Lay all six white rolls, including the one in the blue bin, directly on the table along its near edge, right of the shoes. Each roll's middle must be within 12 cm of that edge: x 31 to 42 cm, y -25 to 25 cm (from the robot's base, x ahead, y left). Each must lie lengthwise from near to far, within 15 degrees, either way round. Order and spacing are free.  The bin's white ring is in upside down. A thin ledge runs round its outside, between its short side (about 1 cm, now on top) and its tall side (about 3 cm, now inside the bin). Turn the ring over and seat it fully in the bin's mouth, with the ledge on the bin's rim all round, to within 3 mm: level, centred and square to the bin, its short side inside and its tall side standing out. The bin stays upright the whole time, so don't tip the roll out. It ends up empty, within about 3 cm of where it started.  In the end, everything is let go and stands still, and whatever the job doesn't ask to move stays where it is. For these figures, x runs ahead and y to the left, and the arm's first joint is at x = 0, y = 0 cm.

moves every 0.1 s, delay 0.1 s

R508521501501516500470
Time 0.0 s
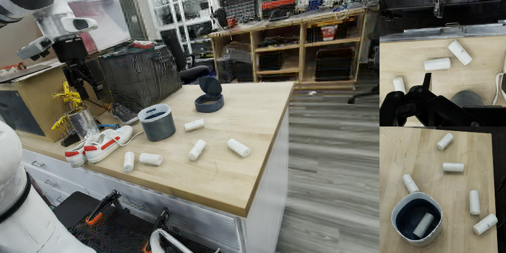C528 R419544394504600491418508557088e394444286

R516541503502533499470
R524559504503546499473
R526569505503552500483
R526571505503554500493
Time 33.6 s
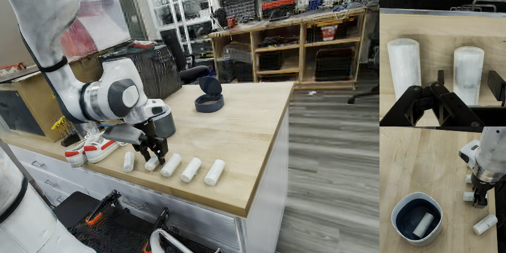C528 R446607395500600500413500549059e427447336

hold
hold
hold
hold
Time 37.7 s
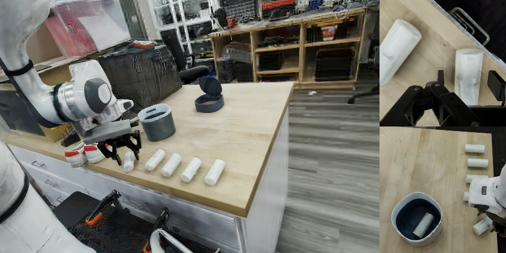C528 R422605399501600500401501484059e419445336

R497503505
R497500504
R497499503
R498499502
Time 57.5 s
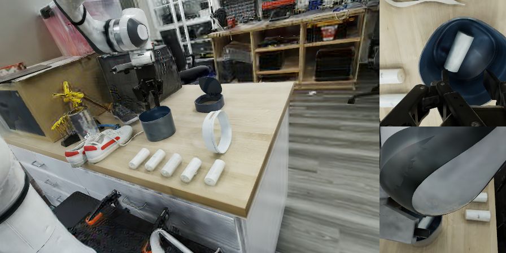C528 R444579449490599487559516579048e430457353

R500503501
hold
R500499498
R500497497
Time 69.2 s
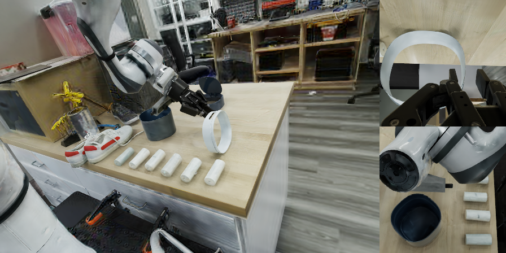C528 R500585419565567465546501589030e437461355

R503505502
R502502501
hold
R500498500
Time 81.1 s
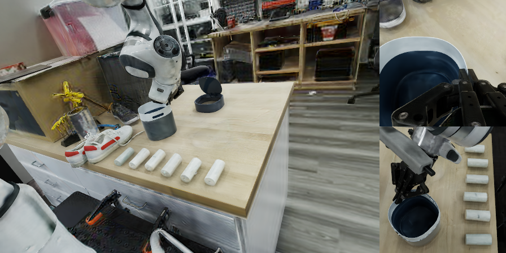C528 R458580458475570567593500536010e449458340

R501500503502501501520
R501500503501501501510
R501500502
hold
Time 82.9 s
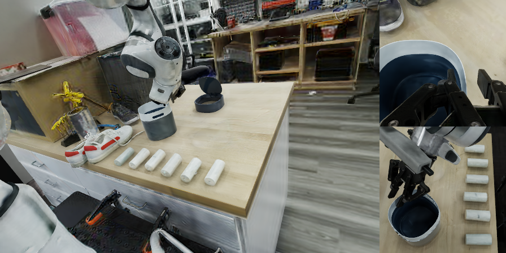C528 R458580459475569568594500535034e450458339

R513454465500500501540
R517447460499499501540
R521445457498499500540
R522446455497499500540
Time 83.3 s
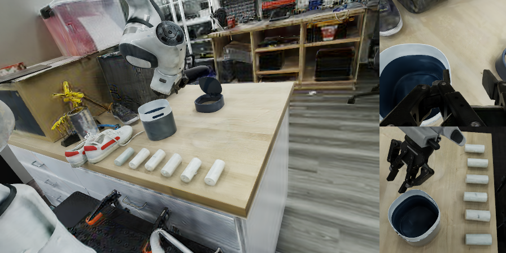C528 R463570455476567570594499534046e444452333

R512463464497499500533
R503480472496499501524
R495495480496499502515
R493502486496498502505
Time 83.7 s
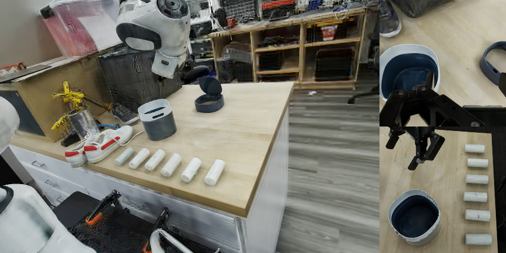C528 R470555447477567571594497533085e429444326

R494504489497498502500
R495503491498498503500
R497501493
R499499495
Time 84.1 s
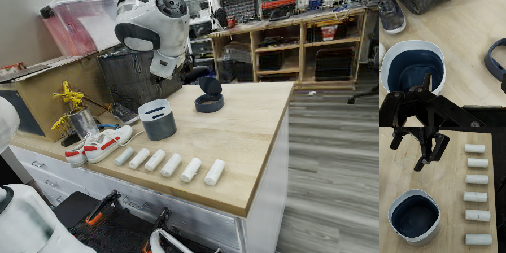C528 R469557445475568569594499535088e427444326

R500498497
hold
hold
hold
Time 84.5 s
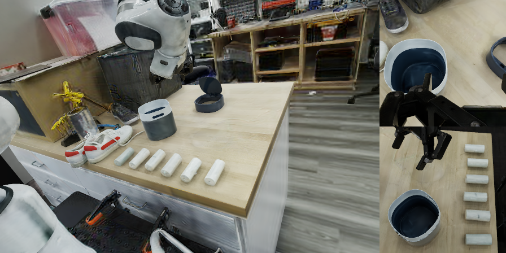C528 R469556443474568568594500535088e427444325

hold
hold
hold
hold
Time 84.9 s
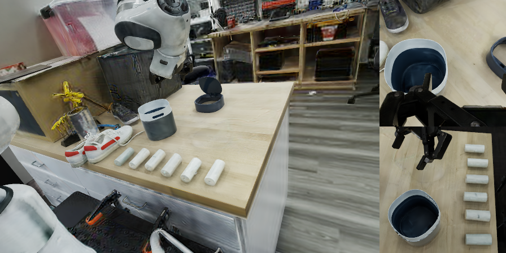C528 R469556443474568568594500535088e426443325

hold
hold
hold
hold
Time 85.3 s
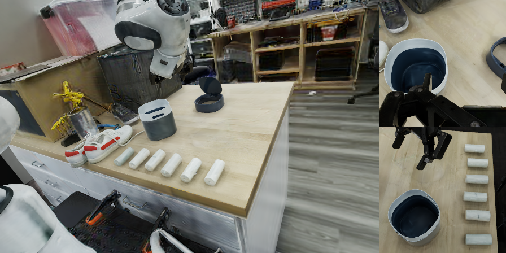C528 R469556443474568568594500535088e426443325

hold
hold
hold
hold
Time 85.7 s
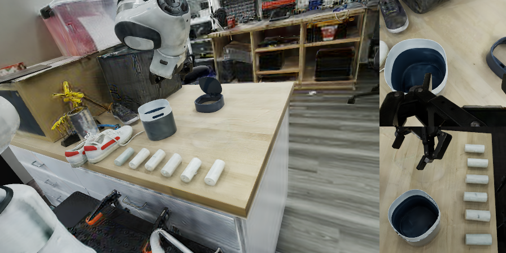C528 R469556443474568568594500535088e426443325

done
